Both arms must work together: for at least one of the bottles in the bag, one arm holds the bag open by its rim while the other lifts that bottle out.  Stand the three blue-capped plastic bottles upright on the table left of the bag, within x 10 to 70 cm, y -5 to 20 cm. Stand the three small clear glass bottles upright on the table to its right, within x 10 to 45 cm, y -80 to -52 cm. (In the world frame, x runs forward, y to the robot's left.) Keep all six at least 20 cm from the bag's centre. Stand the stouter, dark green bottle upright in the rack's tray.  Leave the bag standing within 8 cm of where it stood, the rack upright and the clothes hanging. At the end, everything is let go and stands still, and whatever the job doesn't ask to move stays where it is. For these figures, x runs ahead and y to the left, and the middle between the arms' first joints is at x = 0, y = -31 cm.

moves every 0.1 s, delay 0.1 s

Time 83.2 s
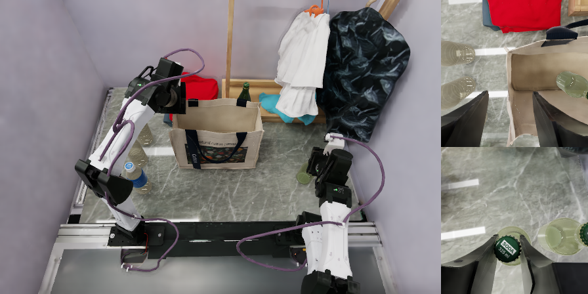C560 R591704358512552585599500486029 L461669390499577563600503498055

hold
R500500499499499500528 L500505499
R499500499499499500528 L499511499
R499500500499499500527 L499519498500499500500
R497509494495499501500 L499520498
R496521490491499502500 L500517500502499499500
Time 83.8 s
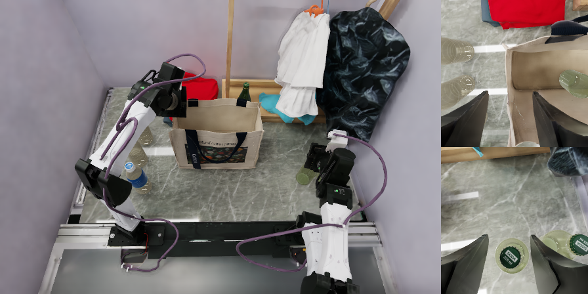C560 R591697361513542590599498486056 L460677389497579561600505498055

R496524489489499503500 L500513503504499498500
R497524489489500503500 L501507504504499498500
R497523489490500503500 L501504504504499498500
R497513491491498501500 L501497503504499498494
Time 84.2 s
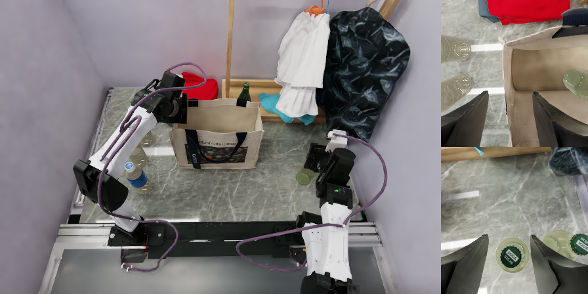C560 R591699360512546588599499487056 L460682389498579561600505498055

R498502493493496500500 L500495502503499498494
R491482496495489498500 L499494501502499499460
R485461499498483497500 L499495500502499499460
R469448502500475496500 L499496500501499499460
